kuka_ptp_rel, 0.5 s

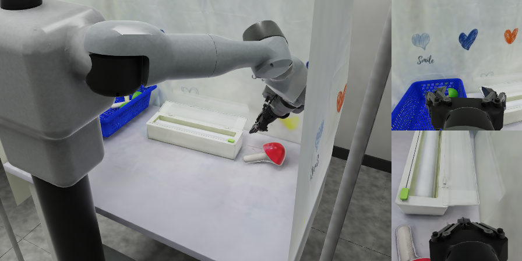R joints 18 55 -106 39 53 33 -43, 640 -258 41, 20 53 -82, 95 11 30, 0. L joints 98 -74 -35 -129 -12 17 2, 418 217 221, 96 -14 -25, -15 -99 0, 89. Camera -493 -652 840, 73 40 -56, 48 -88 0

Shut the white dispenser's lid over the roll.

R: PTP_REL {A1 -0.36, A2 0.18, A3 0.17, A4 -0.55, A5 0.11, A6 0.18, A7 -0.20}
